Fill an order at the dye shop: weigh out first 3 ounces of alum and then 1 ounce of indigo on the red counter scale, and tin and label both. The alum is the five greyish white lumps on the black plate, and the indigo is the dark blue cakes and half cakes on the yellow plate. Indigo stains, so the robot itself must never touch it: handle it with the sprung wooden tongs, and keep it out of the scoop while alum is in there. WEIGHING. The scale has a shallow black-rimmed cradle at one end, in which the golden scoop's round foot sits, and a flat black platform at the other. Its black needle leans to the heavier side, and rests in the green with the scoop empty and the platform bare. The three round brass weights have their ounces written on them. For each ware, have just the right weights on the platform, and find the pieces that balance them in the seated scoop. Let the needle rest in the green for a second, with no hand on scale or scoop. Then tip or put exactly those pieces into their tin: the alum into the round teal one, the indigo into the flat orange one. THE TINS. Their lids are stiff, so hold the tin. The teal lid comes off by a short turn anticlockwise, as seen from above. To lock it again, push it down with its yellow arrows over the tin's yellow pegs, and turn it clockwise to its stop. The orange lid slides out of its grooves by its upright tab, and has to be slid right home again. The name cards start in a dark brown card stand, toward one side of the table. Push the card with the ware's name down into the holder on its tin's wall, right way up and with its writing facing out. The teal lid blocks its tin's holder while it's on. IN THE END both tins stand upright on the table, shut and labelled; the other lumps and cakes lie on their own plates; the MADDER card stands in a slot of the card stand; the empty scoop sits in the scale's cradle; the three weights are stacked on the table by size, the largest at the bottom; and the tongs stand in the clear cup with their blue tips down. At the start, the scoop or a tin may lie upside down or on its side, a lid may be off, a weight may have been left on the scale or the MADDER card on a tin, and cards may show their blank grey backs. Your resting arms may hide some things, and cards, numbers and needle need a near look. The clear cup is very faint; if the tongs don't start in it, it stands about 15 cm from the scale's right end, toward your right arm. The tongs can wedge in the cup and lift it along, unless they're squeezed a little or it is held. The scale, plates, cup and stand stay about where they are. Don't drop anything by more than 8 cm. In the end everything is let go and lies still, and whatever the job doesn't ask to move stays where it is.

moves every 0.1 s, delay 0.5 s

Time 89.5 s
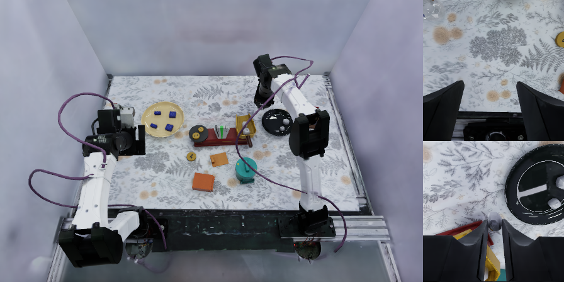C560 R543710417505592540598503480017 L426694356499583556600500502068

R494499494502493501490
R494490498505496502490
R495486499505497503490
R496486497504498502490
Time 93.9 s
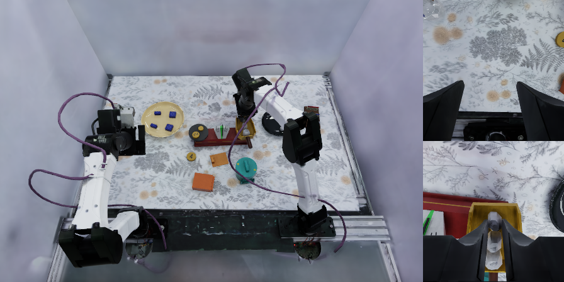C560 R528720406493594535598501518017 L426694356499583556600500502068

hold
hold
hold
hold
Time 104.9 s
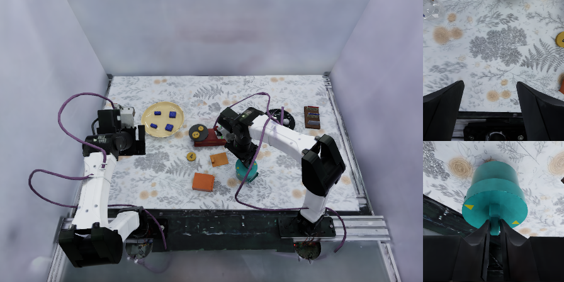C560 R527714348498600500562501579012 L426694356499583556600500502068

R508494494501451500490
R506500497501464500490
R504505499500474500490
R501502501501484501490
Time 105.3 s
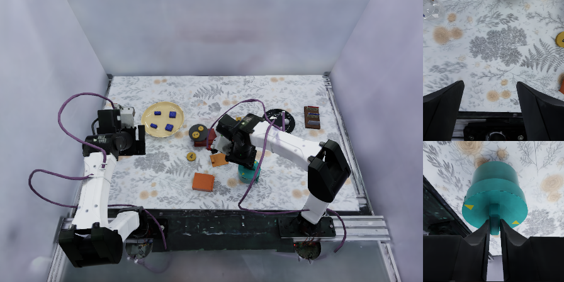C560 R529713344499600500514501599012 L426694356499583556600500502068

R499497503502490502490
R498494503502493503490
R498493502502495502490
R499493501501496502490
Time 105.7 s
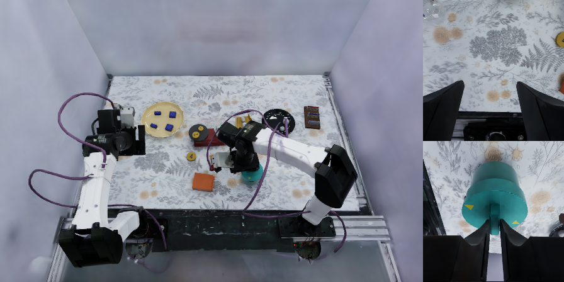C560 R532715342502600498477502597012 L426694356499583556600500502068

R500493501501497502490
R500493501501497502490
R500493500
R501495500
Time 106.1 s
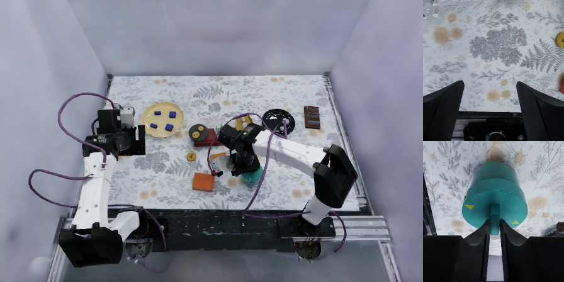C560 R532716342501600498472502596012 L426694356499583556600500502068

R501498500
hold
hold
hold
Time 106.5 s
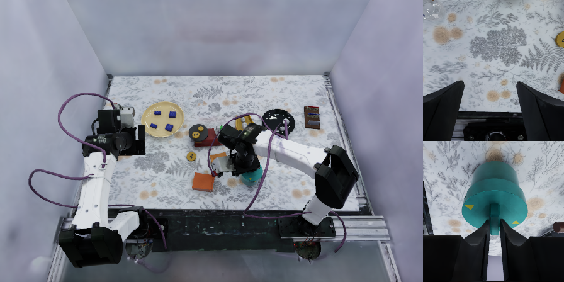C560 R532715342500600499469501595012 L426694356499583556600500502068

R501505500499502499490
R502511502
R501516502
R501522501
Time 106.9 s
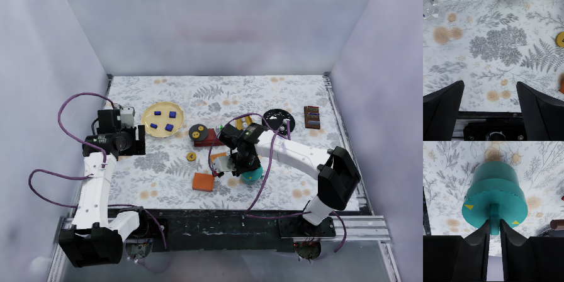C560 R532715342499600499468500595012 L426694356499583556600500502068

R500522502
R499521503
R497516504
R497513504
R498511503
R499510503
R500510502
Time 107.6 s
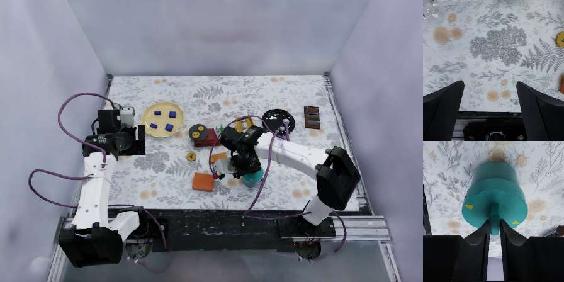C560 R533718342500600499468501595012 L426694356499583556600500502068

R500510502
R500509501
R500506501
R500502501500502500514
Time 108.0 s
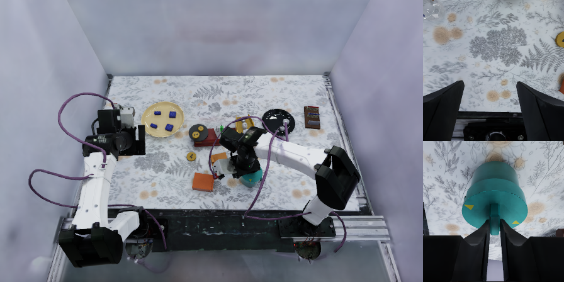C560 R532719342499600500468500595012 L426694356499583556600500502068

R500500501500502500512
R500500501500502500511
hold
hold
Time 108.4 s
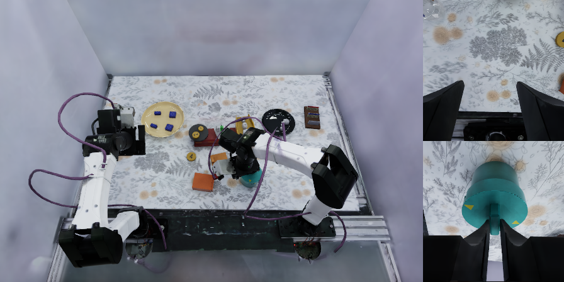C560 R532721342500600499468501595012 L426694356499583556600500502068

hold
hold
hold
hold
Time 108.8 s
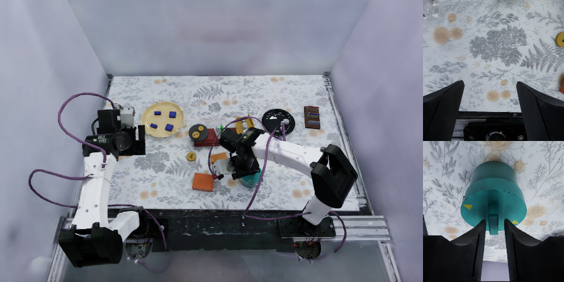C560 R532721343500600499469501595023 L426694356499583556600500502068

hold
R496486503502499502500 L510500499502503499500
R492472507504499504500 L521500497504507498500
R492462510501499505500 L542502495507513496500
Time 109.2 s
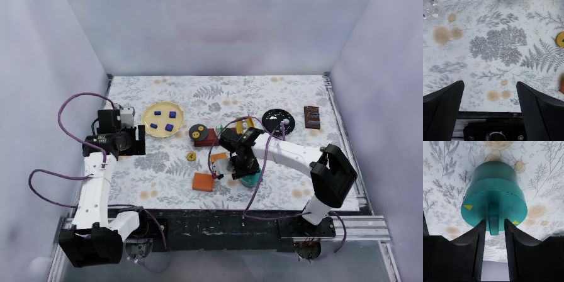C560 R532722342500600499470501595023 L426694356499583556600500502068

R494456512498498505500 L557504493510517493500
R502459522485495512500 L567505493511520491500
R510465531473491518500 L569505496511519490500
R518475527468489528521 L569504498511519490500
R521481513470488537521 L570504500512518489500
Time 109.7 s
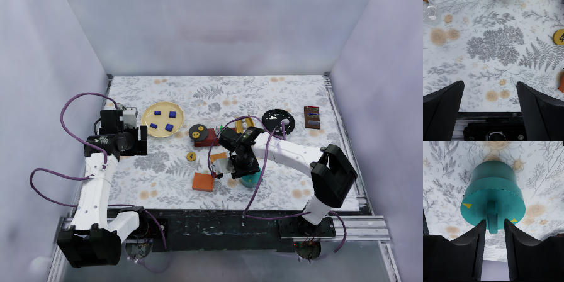C560 R530718344498600500470499595023 L431695355503582558600500495068

R521490482476488542536 L570504501512517489494
R517493468484491545521 L570503502512517489494
R516505461493495546534 L571501503512517489492
R517510463501500547520 L572501504512517489500
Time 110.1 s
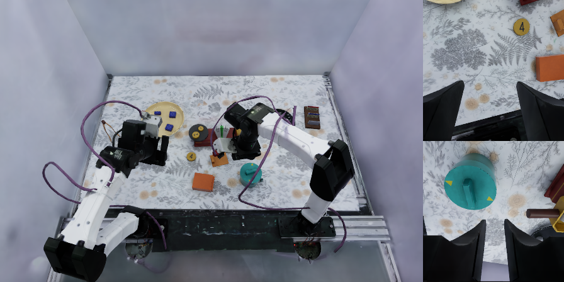C560 R532707358483598487473508596028 L453698351525576560595495468068

R510525475507502541521 L573501503513518488491
R502541489511502534508 L574499502513519487494
R493547499512499524507 L577492503514519485490
R490546504512498518500 L580486504515521484494
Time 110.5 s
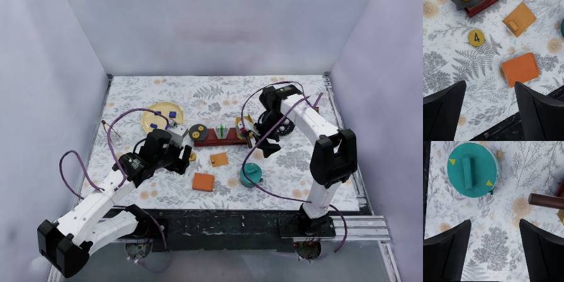C560 R544709355452581465468521592068 L474701348544569558584492446062

R488533508511498513500 L582482503517522484489
R489522508510499510500 L585479501517524483493
R490509506508499507500 L585476499517525483490
R492502503506499506500 L585473498517525482494
